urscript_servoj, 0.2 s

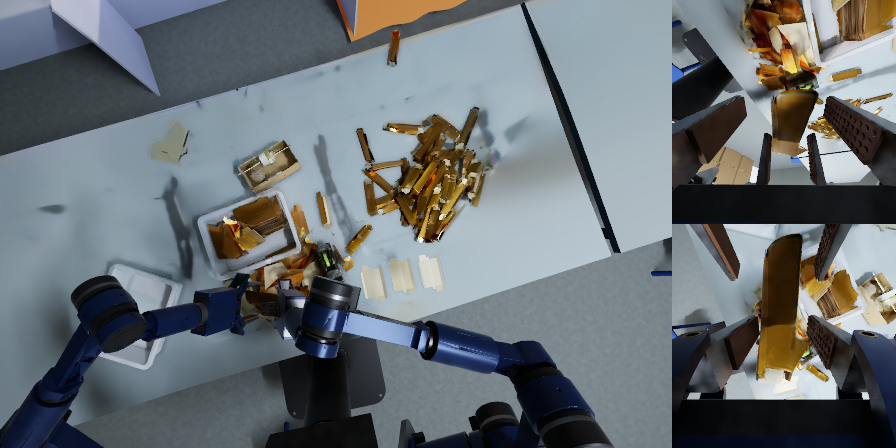R joints 34 69 -61 126 80 -12, 412 24 382, 10 34 -94, 96 -27 0, 50. L joints -27 55 -64 46 -88 55, 421 80 374, -9 -35 -93, 96 -28 1, 74. Camera 515 -140 1133, 7 -2 -100, -20 -98 0
servoj([0.5932, 1.2010, -1.0614, 2.2064, 1.4002, -0.2167]) # right
rq_move(88) # right
servoj([-0.4760, 0.9559, -1.1129, 0.8085, -1.5405, 0.9595]) # left
rq_move(3) # left

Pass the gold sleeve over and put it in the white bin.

rq_move(229) # right
servoj([-0.4685, 0.9764, -1.0939, 0.8010, -1.5427, 0.9578]) # left
